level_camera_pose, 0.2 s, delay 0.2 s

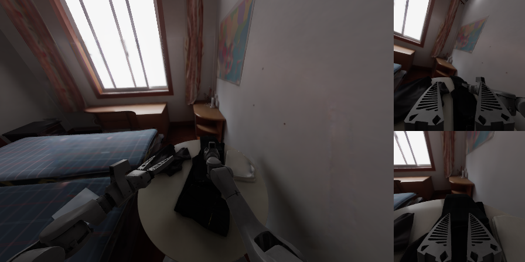R 94 588 651, 7 44 90, 100 -1 -7, 51. L -179 407 390, 46 14 87, 84 -37 -39, 119. Base. Camera 668, -1 54 84, 100 2 0
R523647413507544590600499493051 L455602347546514587584463461119 B500500500

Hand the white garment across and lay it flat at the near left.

R546648395518545588598494483052 L455602347546514588584463461119
